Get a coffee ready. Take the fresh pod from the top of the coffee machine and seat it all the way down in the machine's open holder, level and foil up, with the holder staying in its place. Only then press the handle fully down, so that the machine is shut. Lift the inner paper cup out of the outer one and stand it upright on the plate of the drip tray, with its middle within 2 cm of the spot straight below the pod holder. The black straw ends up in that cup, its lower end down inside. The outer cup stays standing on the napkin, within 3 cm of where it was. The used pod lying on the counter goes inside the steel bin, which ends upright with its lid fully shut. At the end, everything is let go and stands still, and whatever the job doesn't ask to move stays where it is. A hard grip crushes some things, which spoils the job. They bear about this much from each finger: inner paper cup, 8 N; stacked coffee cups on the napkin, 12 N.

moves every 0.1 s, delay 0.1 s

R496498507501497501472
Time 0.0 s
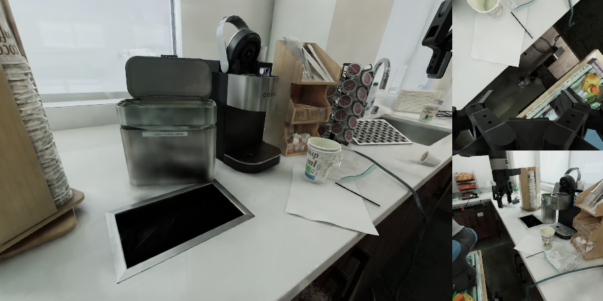C524 R593503331501600497599498485085

R493496515502493502472
R484492531505485505473
R479489541507480507487
R472486554509474509500
R469485558509472509500
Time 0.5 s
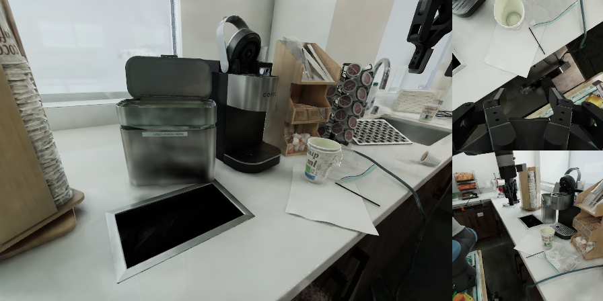C524 R587500343494600504600505505057

R467485562510471510500
R468484562510471510500
R468484562510471510500
R468484562510471509500
R468484561510471509500
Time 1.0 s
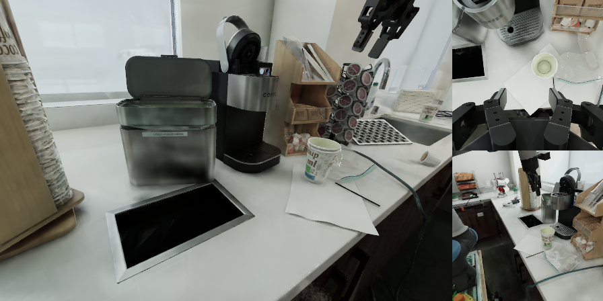C524 R572492371475596513585515550056

R469485561510471510500
R469484561509470510500
R469485562509471510500
R468484562510471509500
R469486561510471510500
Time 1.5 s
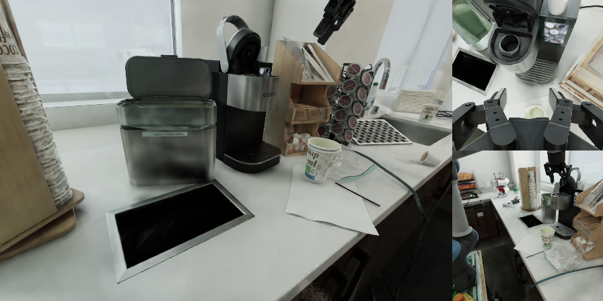C524 R558484399455589511550515585056

R469485560510471510500
R469486561509471510500
R472486555509474509500
R474488550508476508500
R482493535505483505500
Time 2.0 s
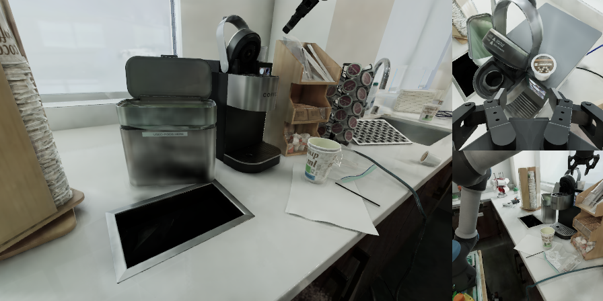C524 R544476426439579500506504600056

R487497525503488504500
R494500511501494502500
R497501505
R500503500
R500502500
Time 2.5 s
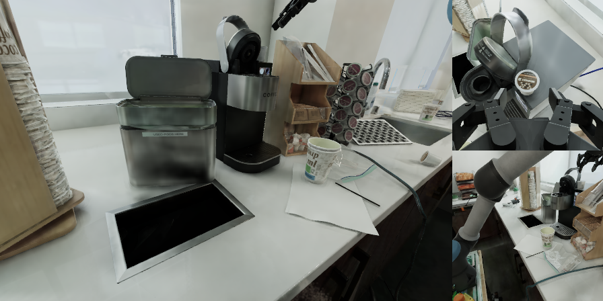C524 R539474434436576495492500600056

R500502500
hold
hold
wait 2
R495508499
R489515499
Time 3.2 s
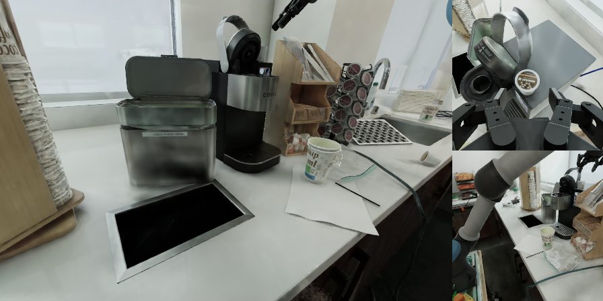C524 R539475434436577494491500600056

R481524498
R477527497
R479525497
R482519497
R486513498
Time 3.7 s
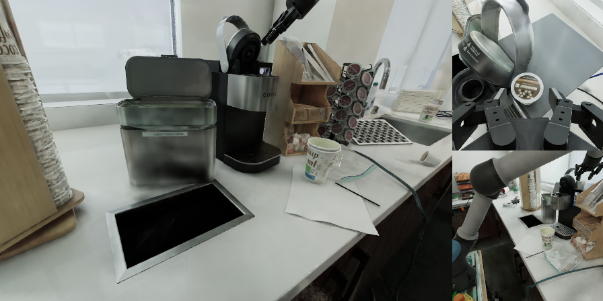C524 R531486434436576494491501600056

R487512497
R493506498
R497501498
R500497499
R500497499
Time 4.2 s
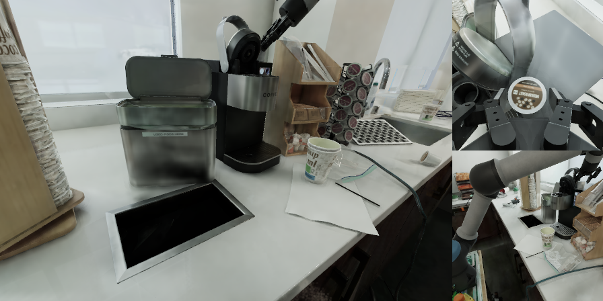C524 R527491433436576494491501600056

R500497499
R500498499
hold
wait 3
R500499500500501500460
R500499500500501500460
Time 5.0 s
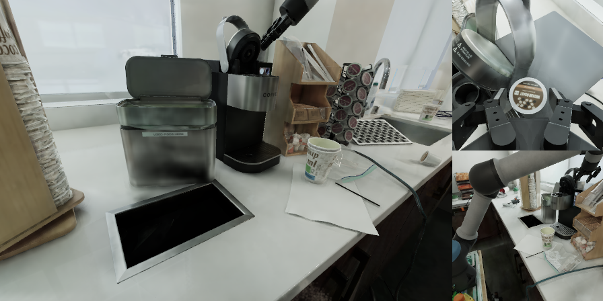C524 R527490433436577494492500600056

R500500500500501500460
R500501500500500500460
R500501500500500500460
R500501500500500499460
hold
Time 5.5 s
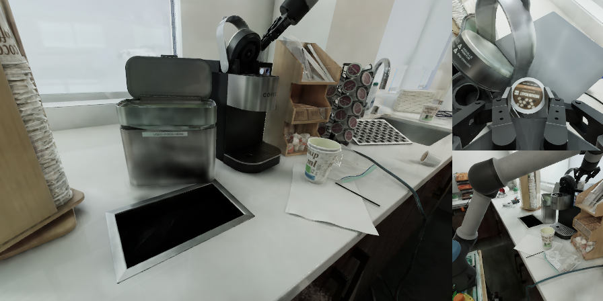C524 R527490433436577495492500600041

hold
hold
hold
R501494499
R502488498
R508488492500508500490
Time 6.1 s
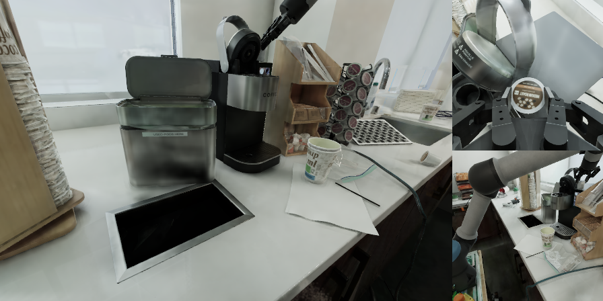C524 R527489433436577495492500600041

R513493487500517500490
R521497477500526500490
R525498473500529500490
R528500469501531500490
R527500469501531500490
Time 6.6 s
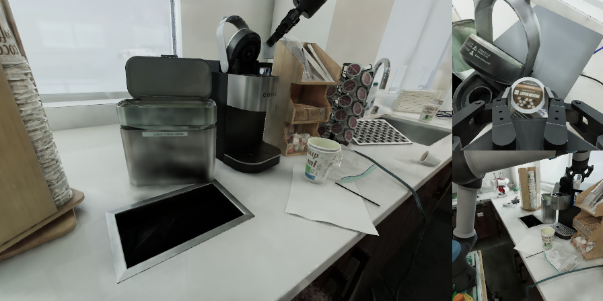C524 R534487424438577515524501597041

R520501468501531500490
R514503468500531500490
R505504469501528500490
R500506471500526500490
R496504479501518500490
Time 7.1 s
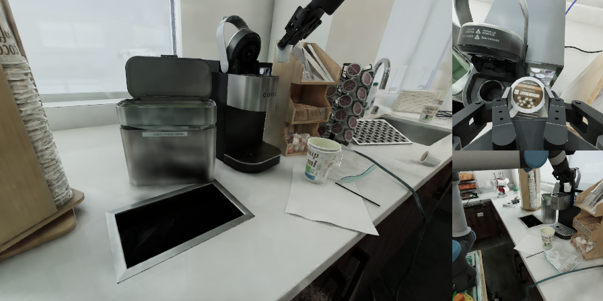C524 R541490410452577542566500575041

R495503485500513501490
R497500493501505500490
R499499496
R501497499
R500497499
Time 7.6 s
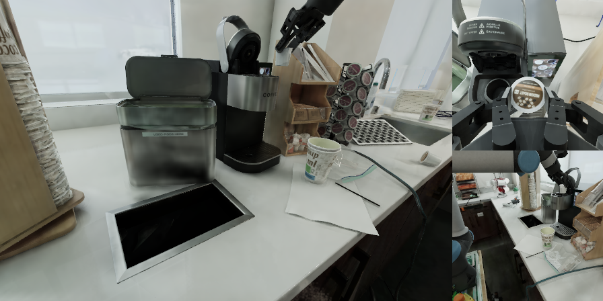C524 R540491405459577548576500565041

R500497499
R500497500
R501498500
hold
hold
hold
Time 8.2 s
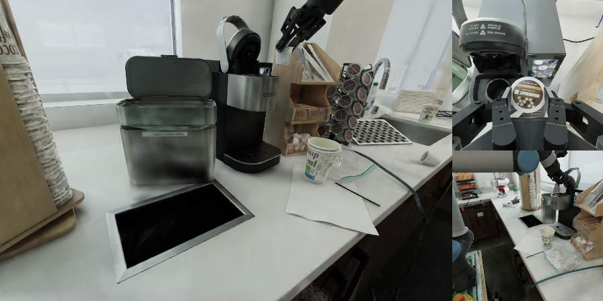C524 R540491405459577549576500565041

hold
R492501499
R483503497
R472506494
R467508493
R466510493
R468512494
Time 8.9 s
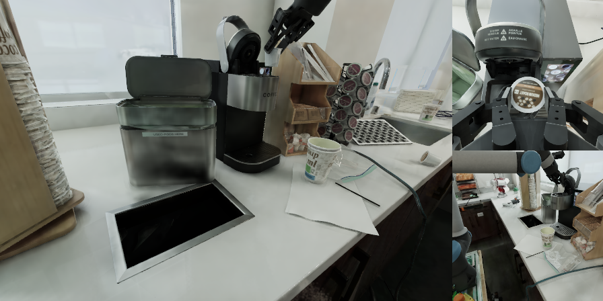C524 R531493403459577549576499565041

R480516496
R489518498
R498520500
R498522500
R499522500
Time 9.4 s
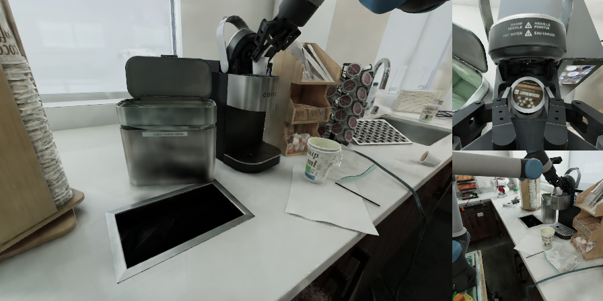C524 R524499401459577549576499565041

R499521500
R499514500
R499509500
R499505500
R500504500
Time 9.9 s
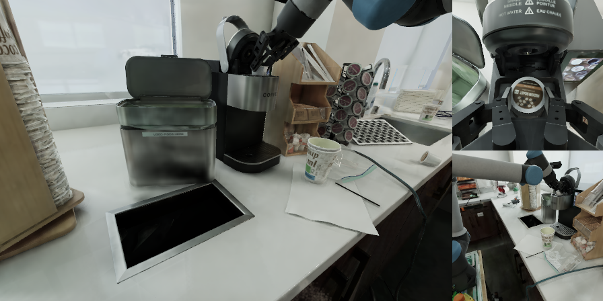C524 R524504402459577549576499565041

R500503500
hold
hold
hold
hold
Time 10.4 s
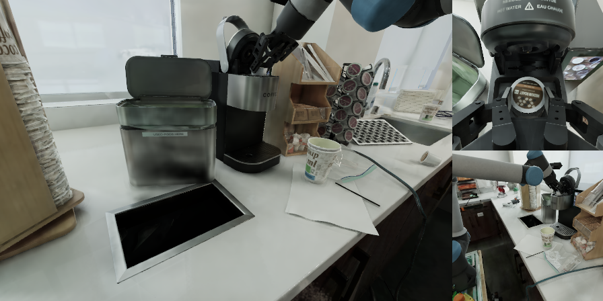C524 R524505402459577549576499565041

R500500500500500500516
R500500500500500500516
R500500500500500500516
R500500500500500500511
hold
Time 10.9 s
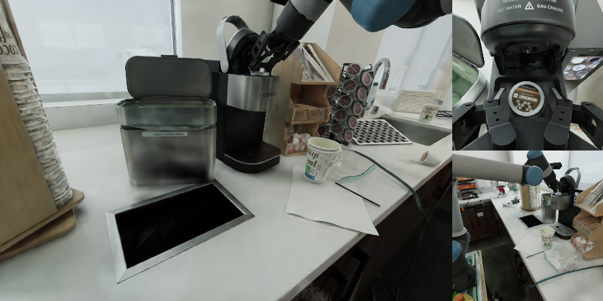C524 R524505402459577549576499565056

hold
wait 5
R503494496
R506488493
R512477486
R516471482
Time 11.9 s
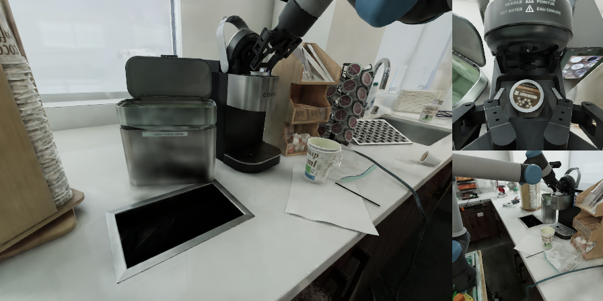C524 R525502400459577549576500565057

R515472483
R511478487
R506488494
R503493497
R501496500
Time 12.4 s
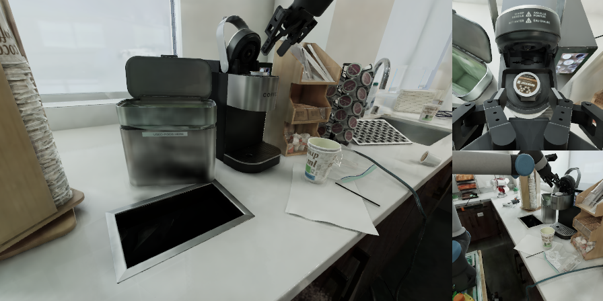C524 R530494394459577548576500565057

R501496500
R501496500
R501496500
R500497499
R500498500
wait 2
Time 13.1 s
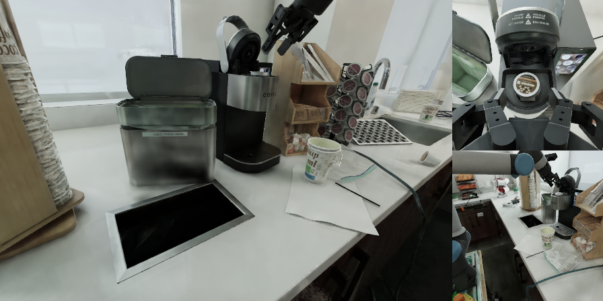C524 R530493394459577549576500565057

hold
hold
R498492502500500501460
R497485504500500501460
R493468508500500500460
R490458512500501500460
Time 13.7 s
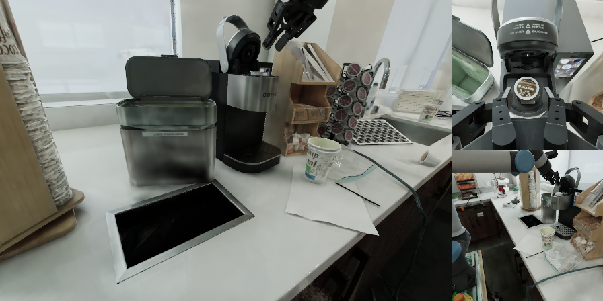C524 R529489395458577549576500565034

R482449521500501500473
R476450528500500501485
R469461537
R465472541
R461485545
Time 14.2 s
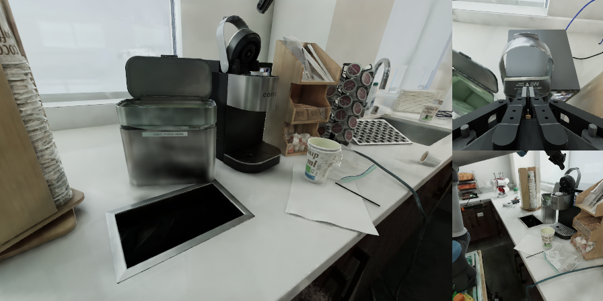C524 R520467406458576550576500565001

R460490546
R461495545
R463497543
R470508535
R476516527499500499499
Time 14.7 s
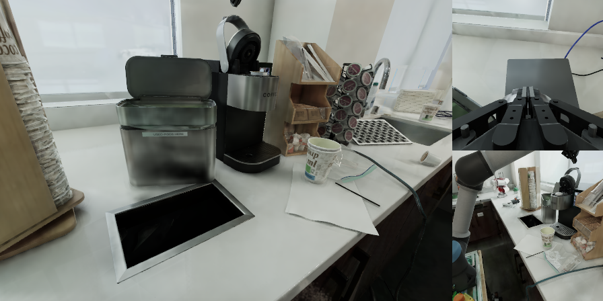C524 R503462426458576550576500565001

R483528519497500498499
R485530516497500498499
R489529512497500498499
R490524510
R494514506
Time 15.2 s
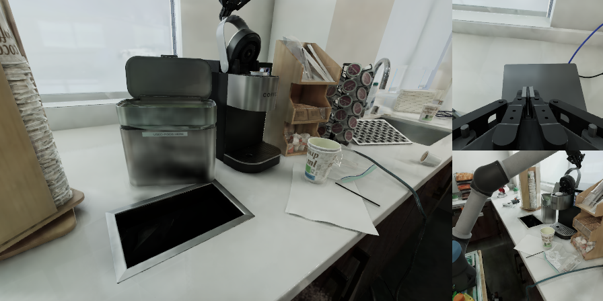C524 R496472434459578547576500565001

R497509503
R499504501
R499504500
R499502500
R499503500
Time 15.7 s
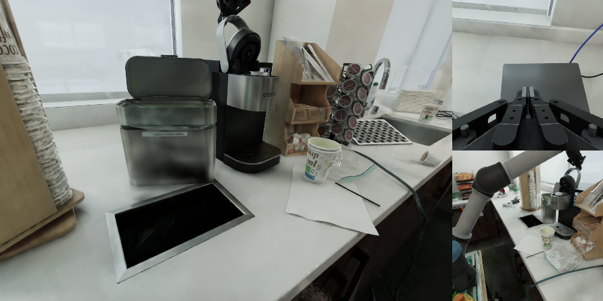C524 R495474435459578547576500565001

R499502500
R499502500
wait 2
R503498497
R506495493
R509492490499500499499
R510490489498500498499
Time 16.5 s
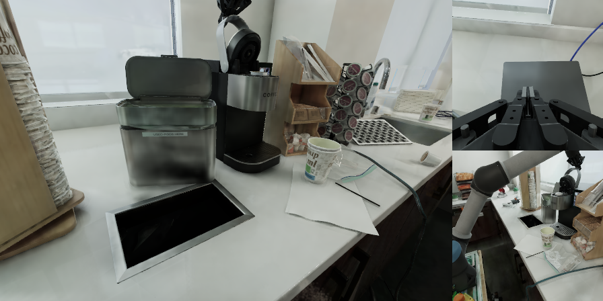C524 R496474434460579547576501565001

R511489488497500498499
R512488488498500498499
R512488487498500498499
R512489487498500497499
R513490486
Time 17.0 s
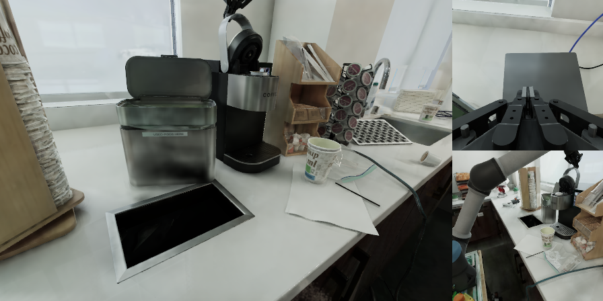C524 R500471428463582543576500565001

R514489486499500499499
R516489483
R517491482499500499499
R519494479501500500499
R520496478502500502499
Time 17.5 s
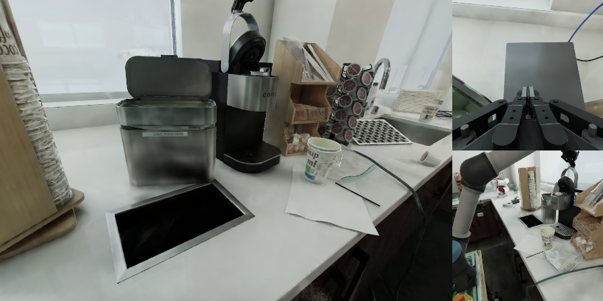C524 R506468422464584541576500565001

R524498474505500504499
R525501472506500505499
R527506469507500506499
R528509468508500507499
R528515469510500509499
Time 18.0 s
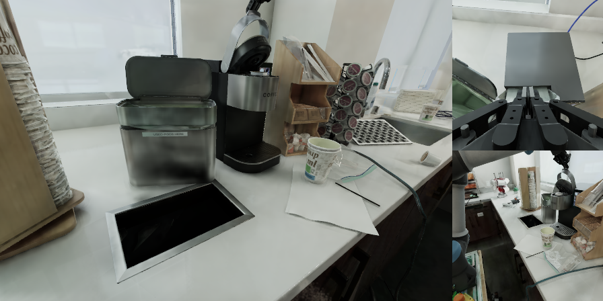C524 R517470410459578548576500565001

R526517471513500511499
R523523474515500512499
R522526475515500513499
R519527478515500513499
R517528480514500512499
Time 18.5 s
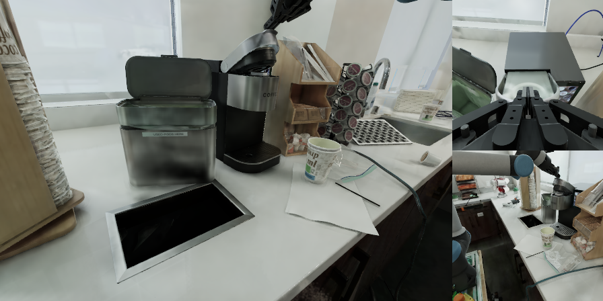C524 R527481397447558562576500565001

R513527485513500510499
R511525488511500509499
R508520492509500508499
R506520494507500507499
R504517497506500505499
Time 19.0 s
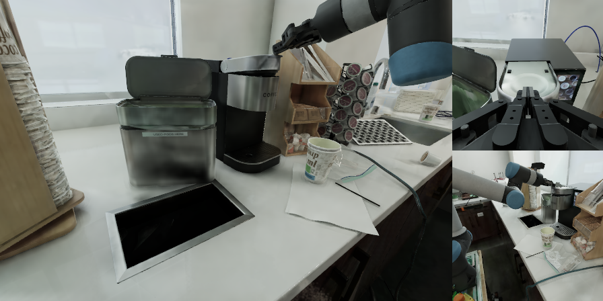C524 R532493391439537571576500565001

R504515498505500504499
R503509499503500502499
R502505500
R501502500
R501502500
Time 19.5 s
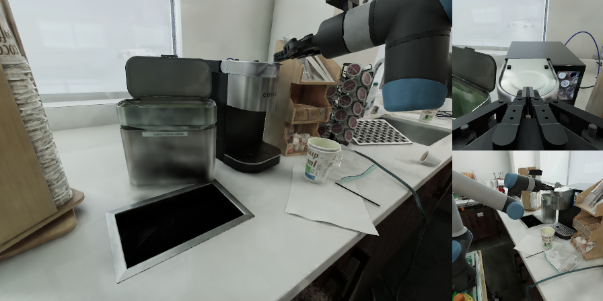C524 R533497390438530572576500565001

R501503500
R500502500
R500502500
R500502501
R501502501
R500502500
R500502500
R501502501
R501502501
R500502500
R500502500
R500502500
R500502500
R500502500
R505499495499501500519
R510495489499501500519
R523498482495501497518
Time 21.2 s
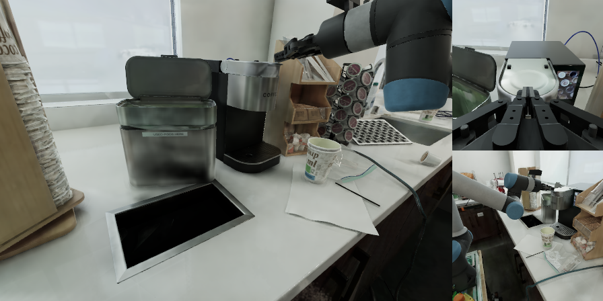C524 R534497390438530573576500565008

R532501478492501494507
R546516477483502487500
R553527478477503483500
R559536479473503480500
R560537479473503479500
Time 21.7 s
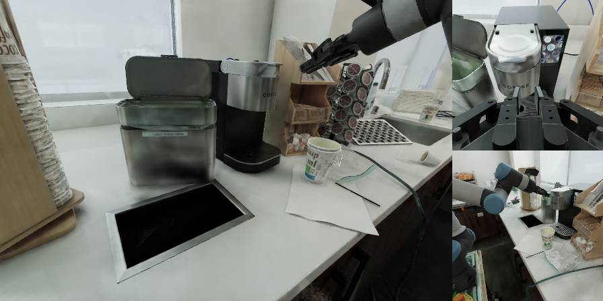C524 R552504380448557564578503562020

R558539480472503479500
R557541480472504478500
R552545482475504481500
R549548484479503483500
R542554487483502487500
